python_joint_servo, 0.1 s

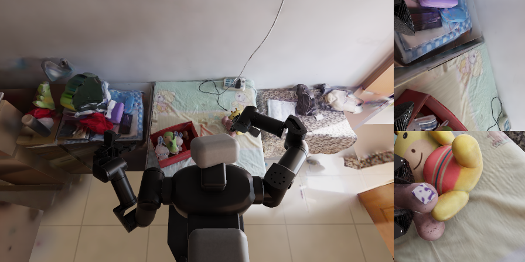R joints -76 -39 92 -93 112 -63 12, 530 -186 62, 39 5 -92, -78 56 -30, 32. L joints 13 16 46 -133 -18 54 -80, 374 448 222, 75 -29 -59, -38 -92 -3, 92. Camera -187 48 1382, 46 1 -89, 0 -100 -1
right.servo_j([-1.327, -0.687, 1.600, -1.627, 1.952, -1.091, 0.217])
right.gripper.move(0.032)
left.servo_j([0.223, 0.281, 0.799, -2.317, -0.311, 0.940, -1.400])
left.gripper.move(0.092)

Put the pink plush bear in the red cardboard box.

right.servo_j([-1.343, -0.676, 1.577, -1.644, 1.918, -1.126, 0.243])
right.gripper.move(0.000)
